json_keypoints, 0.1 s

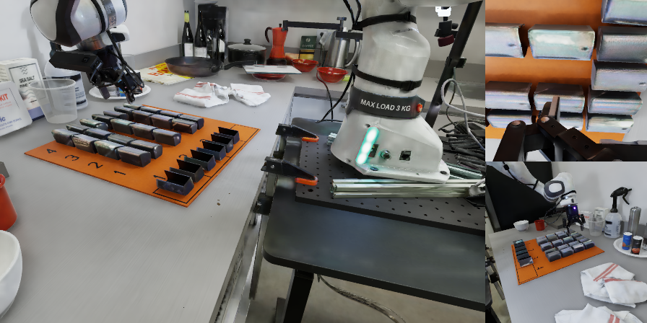R 680 -59 78, -2 -28 -96, 100 -6 -1, 88. Camera 94 594 350, 25 -83 -50, -95 -32 5
{"arm": {"points": [682.5, -24.7, 193.2, 625.7, -55.4, 78.5, 733.3, -61.6, 77.6]}}

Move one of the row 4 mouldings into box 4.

{"arm": {"points": [707.6, -15.3, 182.8, 650.0, -55.7, 71.4, 758.1, -62.9, 70.9]}}
